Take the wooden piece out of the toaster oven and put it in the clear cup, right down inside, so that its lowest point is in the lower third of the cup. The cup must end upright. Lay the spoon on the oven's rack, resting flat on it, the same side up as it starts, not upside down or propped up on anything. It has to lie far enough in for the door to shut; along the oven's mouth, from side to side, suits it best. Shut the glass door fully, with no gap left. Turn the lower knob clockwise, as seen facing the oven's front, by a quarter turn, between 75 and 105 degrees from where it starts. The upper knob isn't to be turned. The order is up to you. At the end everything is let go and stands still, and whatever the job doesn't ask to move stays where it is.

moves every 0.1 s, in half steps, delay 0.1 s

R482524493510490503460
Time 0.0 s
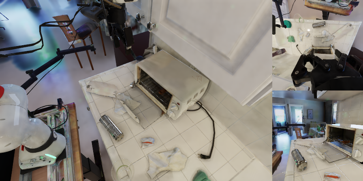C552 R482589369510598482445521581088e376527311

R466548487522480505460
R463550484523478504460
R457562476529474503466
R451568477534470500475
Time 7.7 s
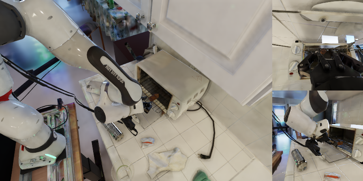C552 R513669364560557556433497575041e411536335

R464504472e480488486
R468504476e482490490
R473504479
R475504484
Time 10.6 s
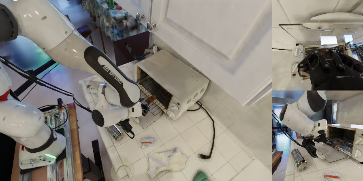C552 R510669362556559558434490574041e410535334

R519494508506500500460
R519494508506500500460
R519494508505500497462
R516490509505500497471
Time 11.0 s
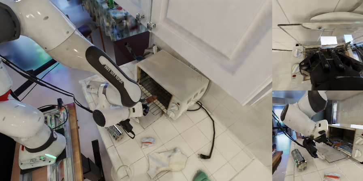C552 R511670362556559558434489575023e410536335

R509490508504500495477
R506490505503500497477
R505490504503500497477
R505490504
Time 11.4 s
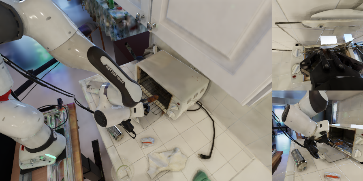C552 R511670363556558559434488574023e411536336

R505490504
R505490504
R505490504
R508460506
R511430509
R508398499502498504490
R508368488504498511490
R507370458507496516490
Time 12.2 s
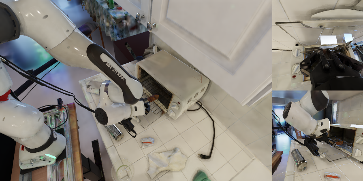C552 R512666363553563558434488574023e409534331

R506382431510496519490
R512396413514498520490
R516412429515504513490
R512418424512506513490
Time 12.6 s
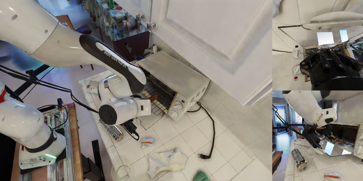C552 R510659353540570559432480571023e405530317

R509422421511508515490
R511422410508508518490
R518426423511510512490
R499442421505508515485
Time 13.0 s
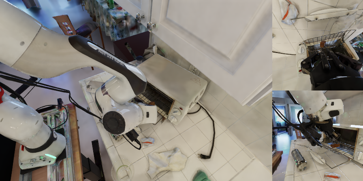C552 R512651341535573559434474571008e402529306

R474470420499504523492
R461484414492504528500
R500500500500500500500
R500500500500500500500
